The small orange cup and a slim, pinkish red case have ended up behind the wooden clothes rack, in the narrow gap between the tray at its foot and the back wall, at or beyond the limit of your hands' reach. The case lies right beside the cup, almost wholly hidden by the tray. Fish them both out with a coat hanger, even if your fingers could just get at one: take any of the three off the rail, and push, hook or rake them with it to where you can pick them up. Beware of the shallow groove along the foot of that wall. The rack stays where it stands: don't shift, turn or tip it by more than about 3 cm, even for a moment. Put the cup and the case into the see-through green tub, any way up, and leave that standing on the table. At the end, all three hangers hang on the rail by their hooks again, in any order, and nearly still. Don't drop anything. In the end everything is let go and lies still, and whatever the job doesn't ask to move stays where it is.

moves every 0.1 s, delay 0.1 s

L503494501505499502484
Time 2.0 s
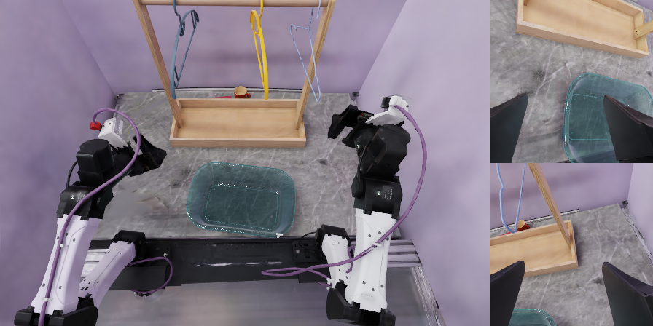C559 R572635370508510599597523489088 L432667359525543587589455497087

L505487503509498504484
L509478505516497506488
L510468510522495507500
L508462514526492508500
L505458516528490508500
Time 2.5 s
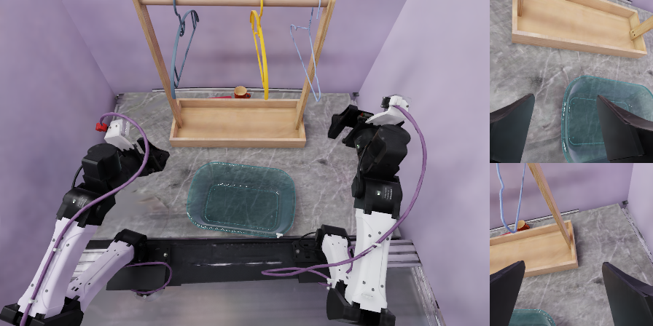C559 R572635370508510599597523489088 L438663358525534591592462489072

L502455517530488508500
L500454517531487508500
L501452519531487508500
L501450520531488508500
L502449524531488508500
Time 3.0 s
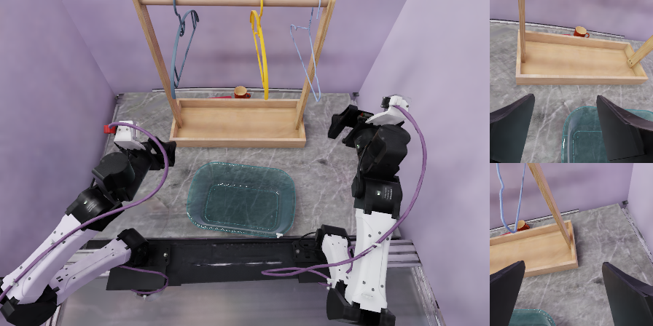C559 R572635370508510599597523489088 L442652363517507598596477485072

L505451526530489508500
L508452529530491508500
L510450529531492508500
L509450527530494507500
L508450524529495506500
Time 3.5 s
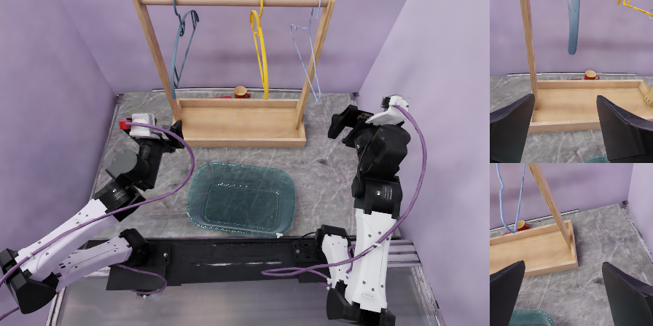C559 R572635370508510599597523489088 L448642375510480598599494489072

L503455517525496504500
L503460511522498503500
L500464502517499501500
L499471498513500500500
L499478497509501500500
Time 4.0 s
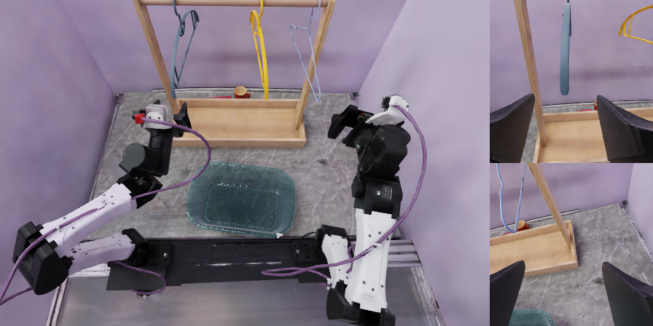C559 R572635370508510599597523489088 L450635382507464593600501493072

L499483497507501499500
L500486498505501500500
L500489498504501500500
L500491499503501500500
L500492499
